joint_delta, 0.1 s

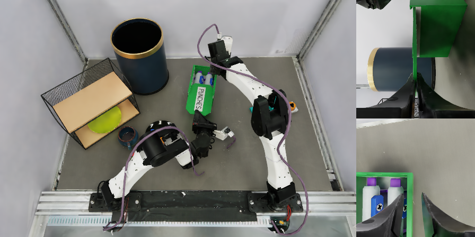R joints 23 132 118 -30 25 22, 571 -124 125, 76 -12 -64, -17 -99 -1, 28. L joints -61 136 57 80 -51 91, 362 -27 79, 99 -17 1, 1 0 -100, 4. Camera -157 31 965, 48 3 -87, 1 -100 -3

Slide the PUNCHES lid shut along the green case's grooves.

R501505503500505503499 L500500500499500500496
